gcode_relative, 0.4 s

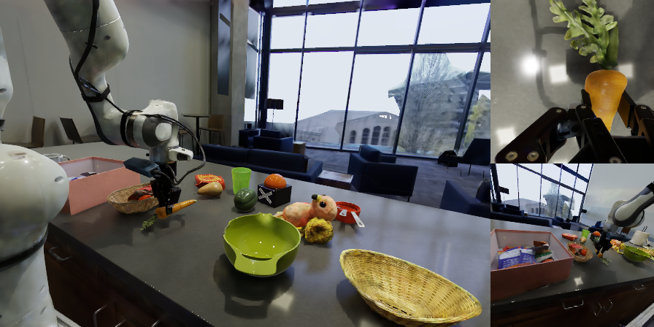R 434 82 41, 0 1 -100, 24 97 1, 33. Camera -127 -444 382, 89 39 -23, 41 -91 4

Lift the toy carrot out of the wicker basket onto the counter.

G91 G1 X0.0 Y-0.1 Z-2.5 A0.0 B0.0 C0.0 S17.5
